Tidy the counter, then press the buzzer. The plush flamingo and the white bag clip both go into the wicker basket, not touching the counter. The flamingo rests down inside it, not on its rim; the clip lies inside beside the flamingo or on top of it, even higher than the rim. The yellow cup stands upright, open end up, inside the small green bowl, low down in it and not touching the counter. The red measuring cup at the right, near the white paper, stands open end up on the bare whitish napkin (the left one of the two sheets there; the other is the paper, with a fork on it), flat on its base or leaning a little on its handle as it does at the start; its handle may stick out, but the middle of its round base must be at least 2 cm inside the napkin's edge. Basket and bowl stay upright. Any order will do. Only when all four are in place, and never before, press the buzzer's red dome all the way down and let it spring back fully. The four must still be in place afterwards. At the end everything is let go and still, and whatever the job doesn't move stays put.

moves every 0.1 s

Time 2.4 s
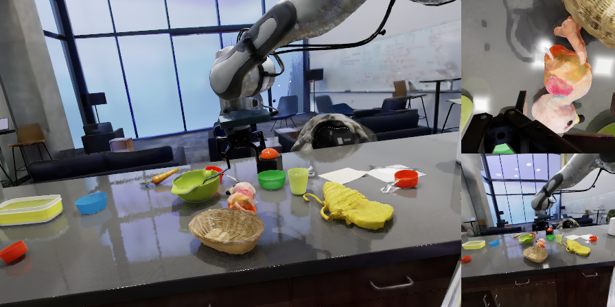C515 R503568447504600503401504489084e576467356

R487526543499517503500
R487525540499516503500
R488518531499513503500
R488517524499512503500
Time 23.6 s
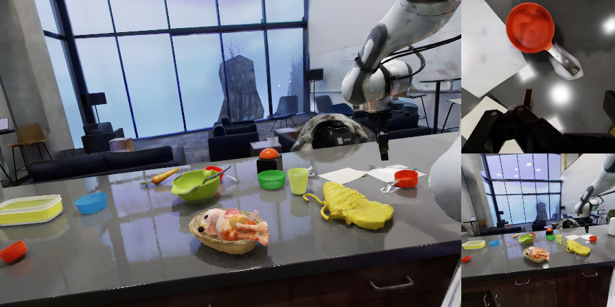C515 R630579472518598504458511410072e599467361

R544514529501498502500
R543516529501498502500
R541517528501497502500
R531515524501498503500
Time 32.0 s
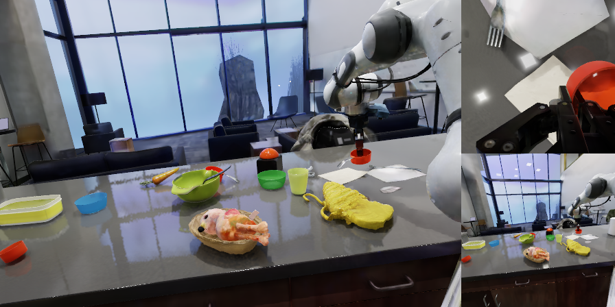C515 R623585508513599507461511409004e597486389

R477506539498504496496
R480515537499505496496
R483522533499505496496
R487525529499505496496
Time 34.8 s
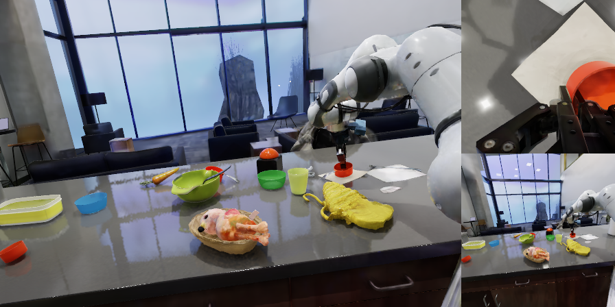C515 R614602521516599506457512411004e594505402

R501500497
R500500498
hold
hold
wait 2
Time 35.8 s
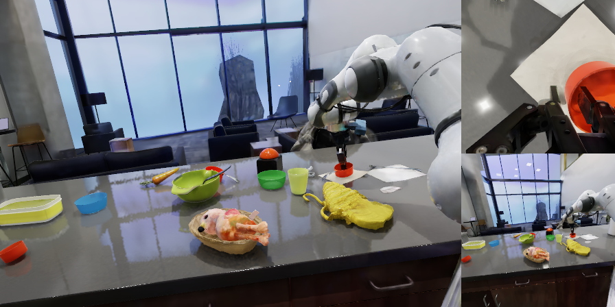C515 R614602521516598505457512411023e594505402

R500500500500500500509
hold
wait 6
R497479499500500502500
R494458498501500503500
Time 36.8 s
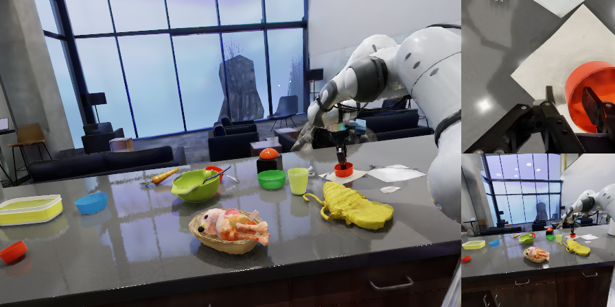C515 R614601521516599505457512411032e594504401

R484450498503500510500
R475448497505500517500
R462464495505499522500
R455480493506498525500
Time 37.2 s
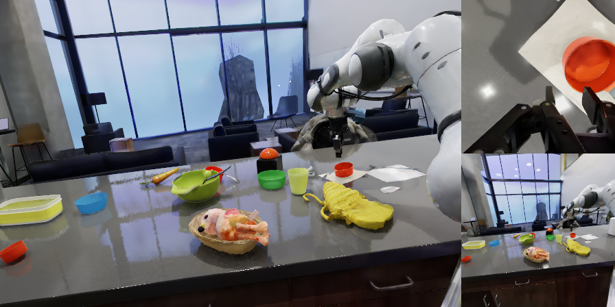C515 R608587522505599509454511412032e595498398

R452495491506497526500
R450503493507497526500
R454506494507498524500
R460505495507498521500
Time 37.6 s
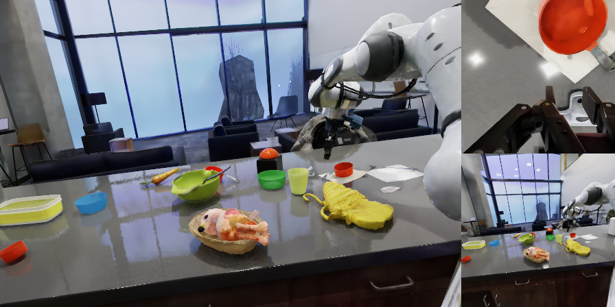C515 R596589521485598513453504412032e597496396

R467503496507498518500
R477498496506498513500
R482497497506498511500
R484495497506499510500
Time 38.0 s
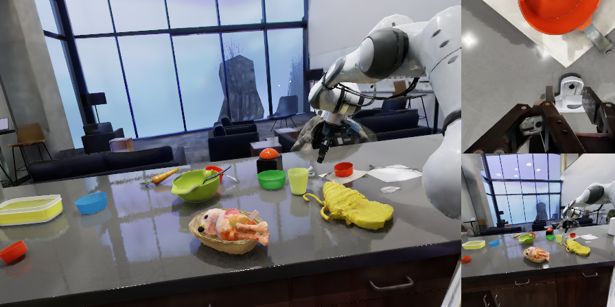C515 R587592521472595515453501412032e599495396

R484495498506499510500
R486496498505499509500
R487496498505499509500
R488495498505499508500
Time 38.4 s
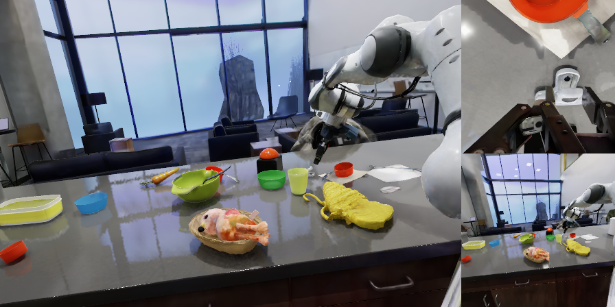C515 R583593520467593517453499412032e600495396

R489495499505499508500
R490495499505499508500
R493494499505499506500
R496494500505499505500
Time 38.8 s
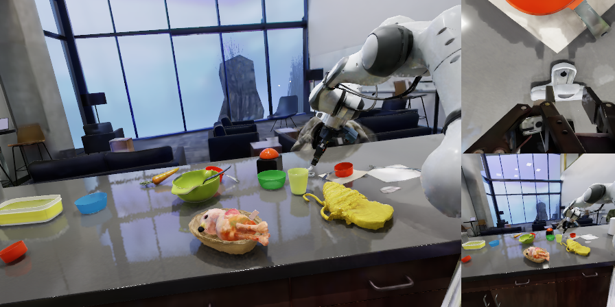C515 R581594520463591517453498412032e600495396

R497493500505499504500
R497493500504499504500
R498492500504499503500
R498492500504499503500
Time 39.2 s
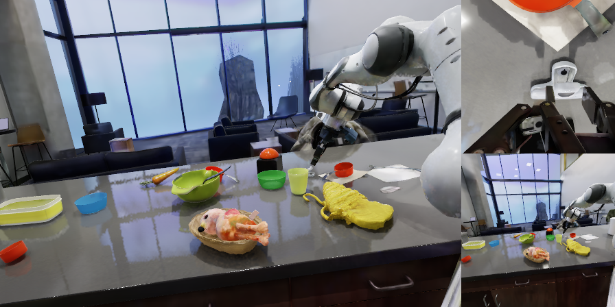C515 R581594520462591518454498411032e601495396

R499493499503500503500
R500495498
R500497498
hold
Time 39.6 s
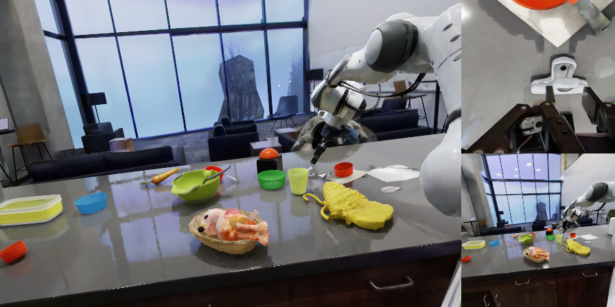C515 R581592520459589520454499411032e602493394

hold
hold
hold
hold
hold
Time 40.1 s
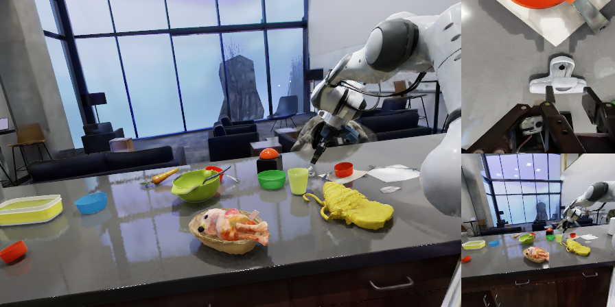C515 R580592520459589520454499411032e602493394

R495512504500500499530
R492521505500500499530
R489528507500500499527
R490525507500500500519
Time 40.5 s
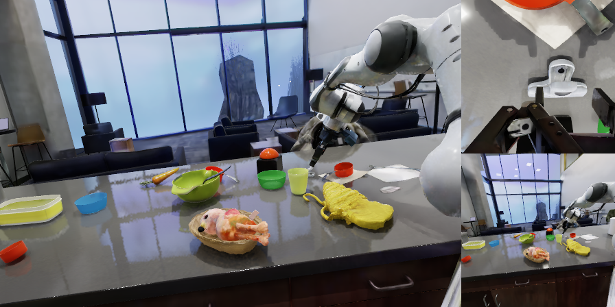C515 R579595520459589520454499411056e601494395

R491524508500500500510
R492520509
R492518510
R492516511
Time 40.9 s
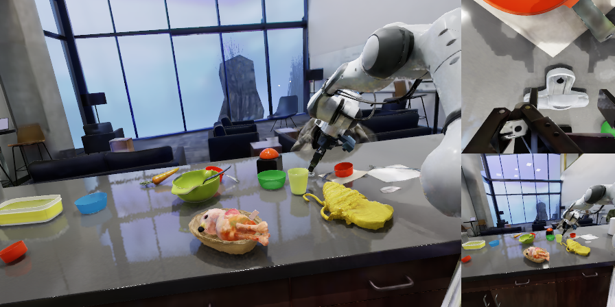C515 R577601520460589520453499412063e601496397

R493515511
R493513512
R494513512
R494513513
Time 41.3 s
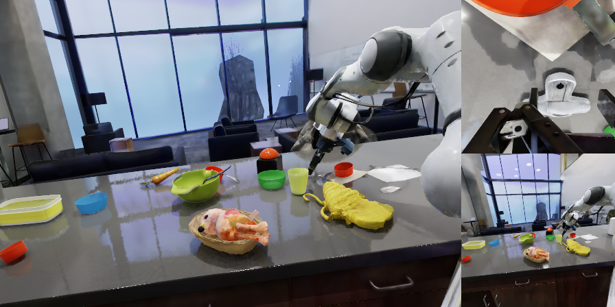C515 R576604520460589520453499412063e600498398

R494511512
R495509512
R496506511
R497505511
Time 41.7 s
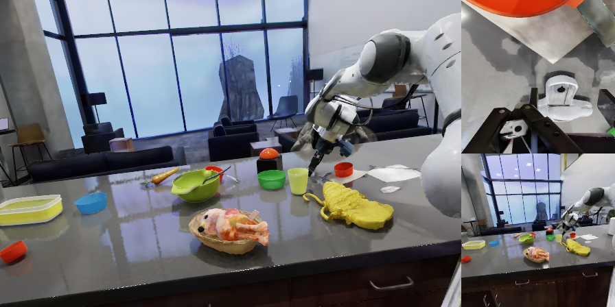C515 R575605520460589520453499412063e600499398

R497504511
R497504510
R497504509
R498504506
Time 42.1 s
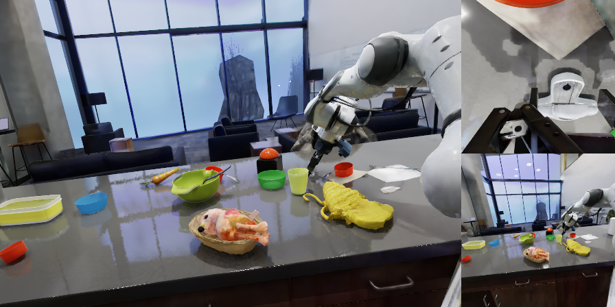C515 R574606522459589521454499411063e600500399

R500502504
hold
R502499499
R502499498
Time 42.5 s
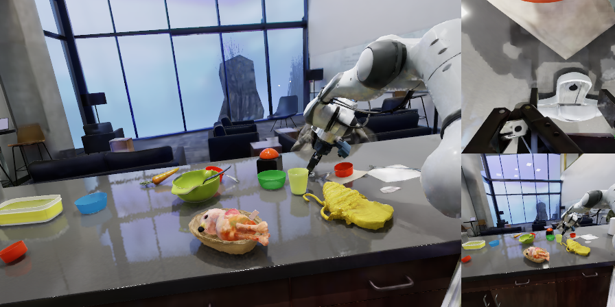C515 R574606524459589521454500411063e600502400

R501499497
R500499497
R500499496
R499499497
R500498497
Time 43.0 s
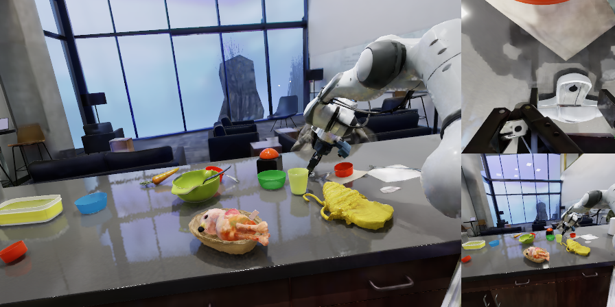C515 R574606523459589521454500411063e600502400

R500498497
R500498498
R500498498
R500498498500500500460
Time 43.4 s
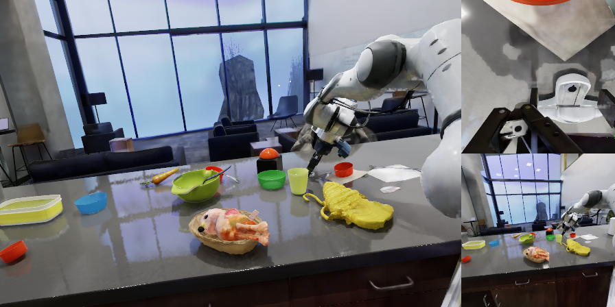C515 R574606523459589520454499411061e600502400

R500498498500500500460
R500499498500500500460
R500499498500500500460
R500500498500500500460
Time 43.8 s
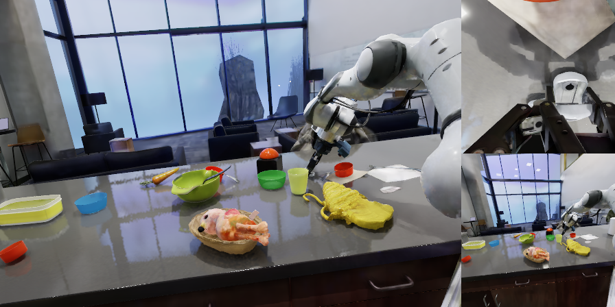C515 R574606523459589521454499411032e600502400

R500501498500500500468
R500501498500500500469
R501501498500500500469
hold
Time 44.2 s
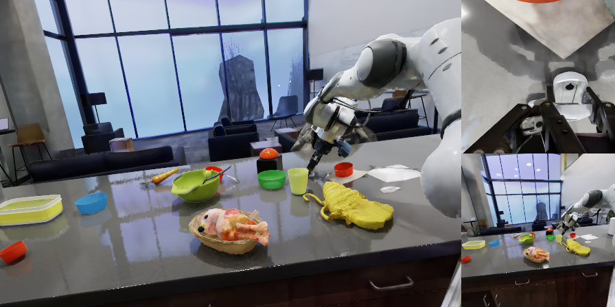C515 R574606523459589520454499411032e600501400

hold
hold
hold
R500477500502498497490
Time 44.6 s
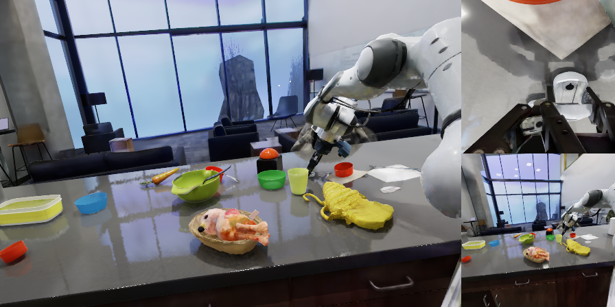C515 R574606523459589520454499411032e599500399

R500454499503495496490
R495435492505489491490
R491425483507484487490
R482432470507482484490
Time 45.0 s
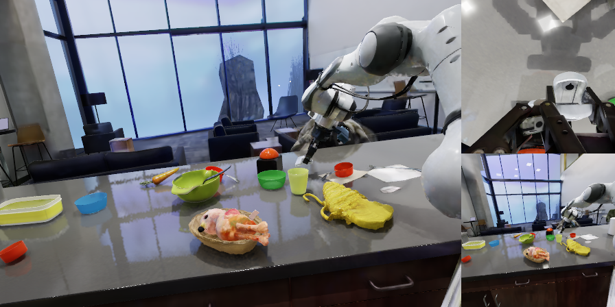C515 R572589522462590523462507408032e598493394

R476443459506481483490
R474462453505483484490
R475475452504484485490
R480484457505486487490
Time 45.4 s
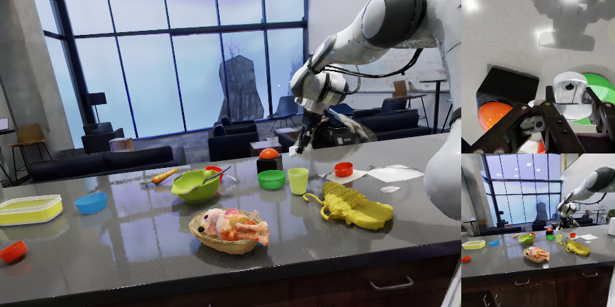C515 R562575510470593521480515403032e593480383

R482490461506487487490
R481492462506487487490
R479493464506487487490
R476493464506487488490
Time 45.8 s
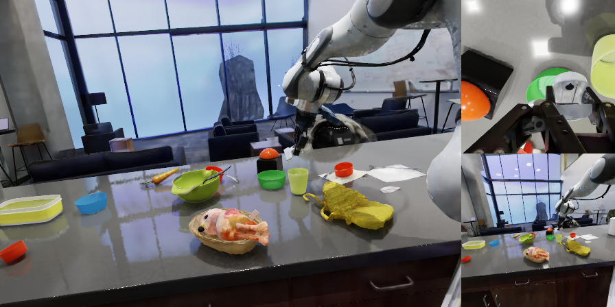C515 R557574500476595521492519402032e591474375

R475493464506487488490
R476494466506487488490
R475493466506487488490
R473493466506487489490
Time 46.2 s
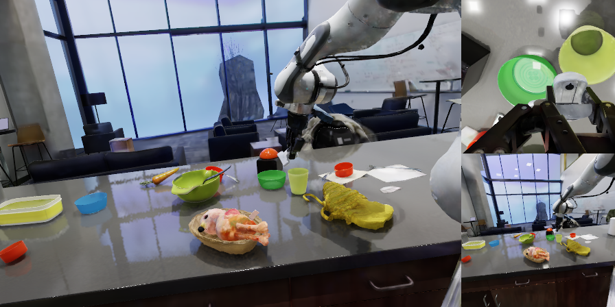C515 R549573488482596521507522403032e588469366

R473493468506488489490
R472492468506488489490
R471492468506488489490
R471491470505489490490
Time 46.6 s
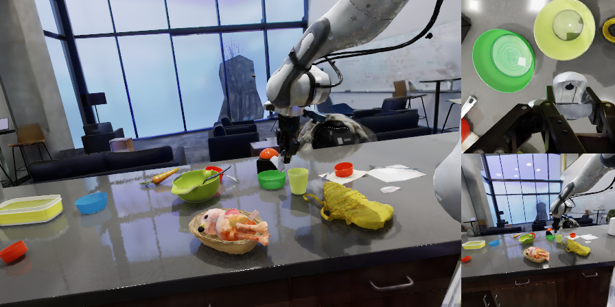C515 R541573475489597521525523406032e587466358

R470491470505489490490
R470491469505489490490
R471491470505489490490
R470491469504489490490
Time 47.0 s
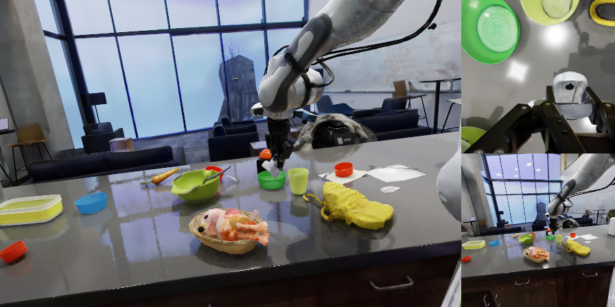C515 R532573464495597523539523411032e586464352

R470490468504489489490
R471490470504489489490
R471490470504489489490
R470490469503489489490
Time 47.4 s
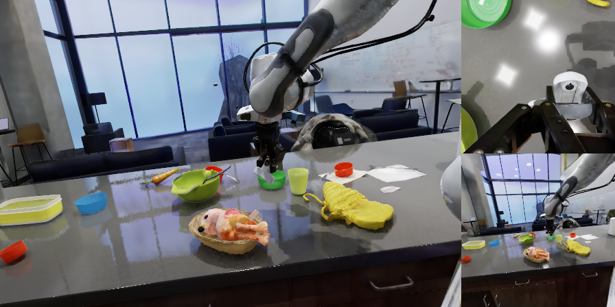C515 R524572452501597523552519417032e585462347

R471490471503490490490
R470490471503489490490
R469491471503489489490
R470492472503489490490
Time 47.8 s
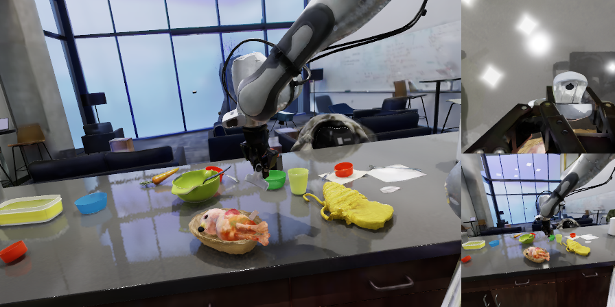C515 R517572442506597523563514423032e584462344

R469494472503489490490
R469496474504490490490
R471497477504491490490
R476496485504493493490
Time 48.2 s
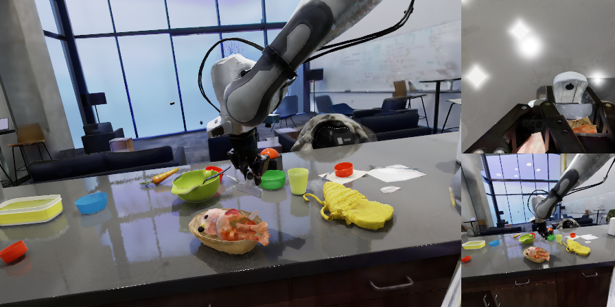C515 R509573429514596524574506433032e583462342

R479500492503494494490
R482504497503495495490
R483507500503495495490
R482508501503496496490
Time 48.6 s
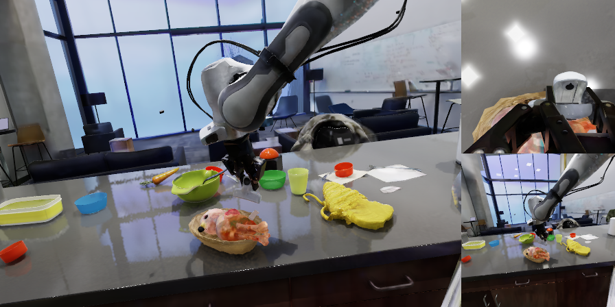C515 R507575425517595525578502437032e581462342

R482506502503497496490
R483504503503497497490
R483502504503498497490
R482502504503498497490
